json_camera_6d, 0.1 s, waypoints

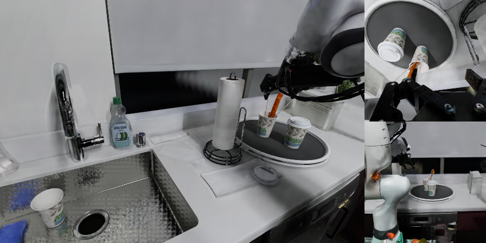R 350 -86 644, 8 57 82, -100 3 8, 88. Camera 441, 4 -91 -41
{"arm": {"position": [0.350, -0.086, 0.644], "rotation": [-0.027, 0.823, -0.567, -0.996, 0.025, 0.084], "gripper": 0.088}}

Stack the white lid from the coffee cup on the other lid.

{"arm": {"position": [0.430, -0.074, 0.685], "rotation": [0.087, 0.655, -0.751, -0.995, 0.087, -0.039], "gripper": 0.088}}
